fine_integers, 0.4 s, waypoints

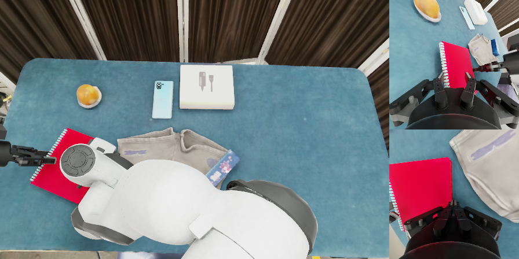R 354 318 22, 7 22 -97, -29 -93 -23, 1. L 389 475 61, 20 -67 -71, -39 -72 57, 55. Camera 221 0 857, 38 2 -93, 12 -99 2
35422,31753,2170,-28762,4378,-511,123,38885,47453,6081,23727,-3897,4352,5520

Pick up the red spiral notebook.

35449,32166,2358,-28664,4357,-526,29,39583,46339,7927,20924,-1074,696,5137
